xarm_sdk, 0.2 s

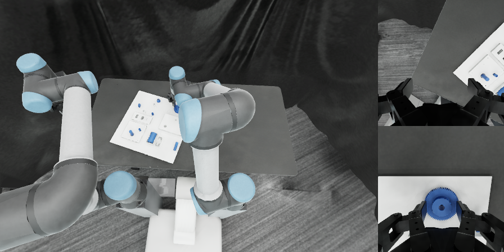R 502 33 41, 1 0 -100, -31 -95 0, 48. L 320 500 274, 0 0 -100, 42 -91 0, 85. Camera -164 -27 1056, 46 0 -89, 2 -100 1
right.set_servo_cartesian([502.4, 33.4, 41.0, -179.9, -0.3, -18.0])
right.set_gripper_position(478)
left.set_servo_cartesian([320.2, 500.0, 273.6, 180.0, -0.2, 24.8])
left.set_gripper_position(849)

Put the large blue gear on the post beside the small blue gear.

right.set_servo_cartesian([500.7, 33.3, 36.7, -180.1, 0.0, -18.0])
right.set_gripper_position(79)
left.set_servo_cartesian([320.3, 500.2, 273.7, 180.0, -0.2, 24.8])
